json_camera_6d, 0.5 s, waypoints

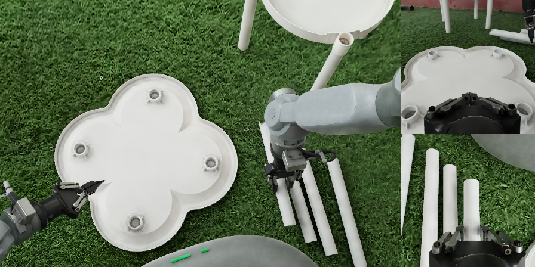R 204 144 1220, 7 60 79, -98 19 -5, 28. L -242 119 1182, 66 -34 67, 63 74 -24, 0. Camera 1248, 0 -31 -95
{"right": {"position": [0.204, 0.144, 1.220], "rotation": [0.184, 0.775, -0.605, -0.980, 0.191, -0.054], "gripper": 0.028}, "left": {"position": [-0.242, 0.119, 1.182], "rotation": [0.415, -0.577, -0.703, 0.629, 0.740, -0.237], "gripper": 0.000}}

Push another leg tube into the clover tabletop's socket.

{"right": {"position": [0.174, 0.107, 1.185], "rotation": [0.232, 0.843, -0.486, -0.973, 0.209, -0.102], "gripper": 0.000}, "left": {"position": [-0.243, 0.120, 1.182], "rotation": [0.418, -0.579, -0.700, 0.630, 0.740, -0.236], "gripper": 0.000}}
